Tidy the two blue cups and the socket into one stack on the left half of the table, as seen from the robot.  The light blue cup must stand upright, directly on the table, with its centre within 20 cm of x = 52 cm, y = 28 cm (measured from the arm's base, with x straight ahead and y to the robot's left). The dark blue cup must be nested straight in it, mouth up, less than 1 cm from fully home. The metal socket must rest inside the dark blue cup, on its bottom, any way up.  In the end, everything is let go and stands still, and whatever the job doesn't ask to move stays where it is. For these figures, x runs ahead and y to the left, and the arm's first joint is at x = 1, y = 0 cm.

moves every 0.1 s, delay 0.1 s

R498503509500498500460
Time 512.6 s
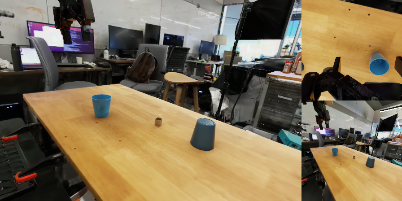C518 R447507379515599496419515556087e357418295

R496506519500497500460
R494514535499488500460
R492520548499481501469
R491528557498473502478
R492533561498469503487
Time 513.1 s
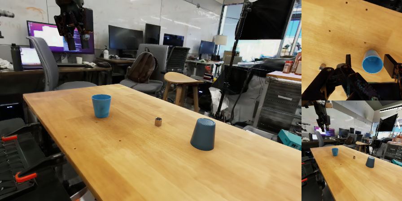C518 R445511387516599497413516547053e362416298

R495540559497467503500
R497545555497466503500
R500552548496465503500
R503557541496465502500
R506559532497470501500
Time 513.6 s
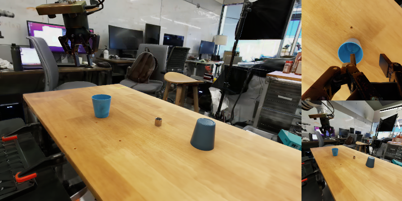C518 R442526406514599502401514508044e378408313

R508559525497475501500
R510560518498484501500
R512561515499490500500
R512555511499495500500
R512549508
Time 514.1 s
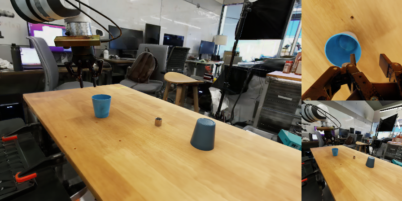C518 R442548412512599503402512484044e392407332

R512537506
R511527506
R510515505
R508507504
R508501503
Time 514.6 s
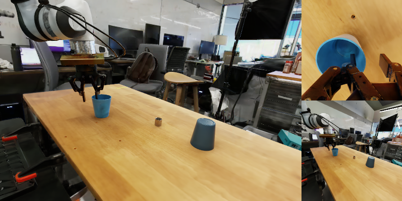C518 R444560414511599501402511482044e401410344

R507499502
R507499501
R506499501
R505499500
R504500500
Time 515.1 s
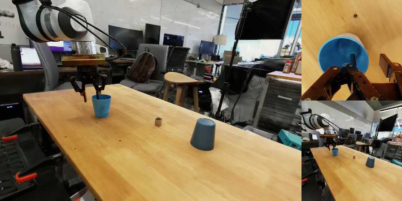C518 R445560414512599502402512482044e401411345

hold
hold
hold
R499500501500500500460
R499500501500500500460
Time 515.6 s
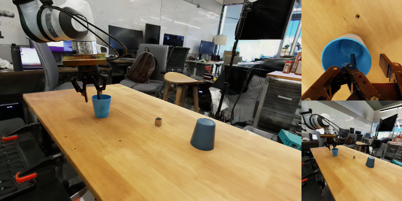C518 R446560414512599502402512482042e402411345

R499500501500500500460
R499500500500500500469
R499500500500500500478
R499500500500499500486
R499500500500499500495
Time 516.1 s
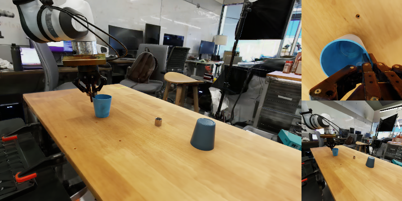C518 R446560414512599502402512483004e402411345

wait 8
R500491501
R500482502
R507474513500495500496
R514466523500491500496
R521474533499487501496
